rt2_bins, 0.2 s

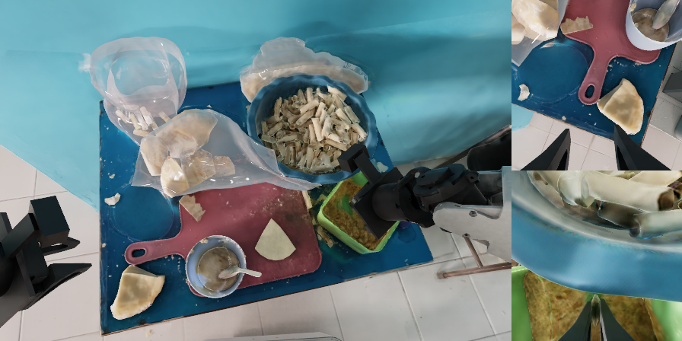R 452 -144 40, 28 20 -94, 62 -79 1, 7. L 357 291 154, 25 -42 -87, -86 -51 -1, 35. Camera 287 66 581, 40 -4 -91, -4 -100 3

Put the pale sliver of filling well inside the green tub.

0 128 127 128 127 127 127 205 128 128 128 128 128 128 152
